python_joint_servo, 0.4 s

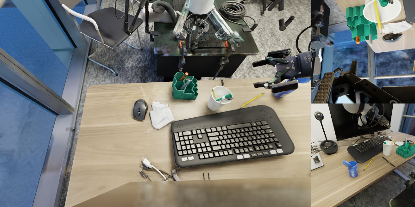R joints 50 59 -45 -71 -8 92 119, 641 74 246, -18 -76 -63, 97 -24 0, 88. Camera 958 -261 651, -44 0 -90, -2 100 1
arm.servo_j([0.872, 1.027, -0.778, -1.232, -0.138, 1.606, 2.083])
arm.gripper.move(0.088)

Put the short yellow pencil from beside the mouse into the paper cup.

finish()
